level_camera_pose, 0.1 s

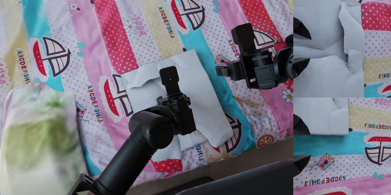R 268 810 368, -15 89 42, 94 0 34, 39. L 76 860 273, -6 88 47, 97 -6 25, 36. Camera 929, 0 95 31, 100 0 0
R567703342485589542594500534039 L519715318494588547597494525036

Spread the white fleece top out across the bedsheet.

R567703342485589542594500534040 L519717318493588547597494524036
